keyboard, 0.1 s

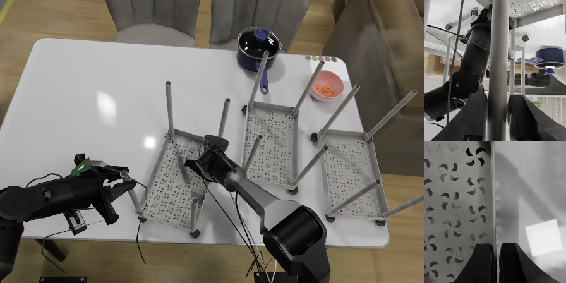R 65 857 357, 6 97 23, 96 0 -28, 2. L -136 624 243, 70 55 46, -56 1 83, 14. Camera 919, 7 88 48, 100 -8 0

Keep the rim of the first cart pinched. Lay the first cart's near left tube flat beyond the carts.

R> x2 L> a5 r5 w7 i3 e1 j3 x14
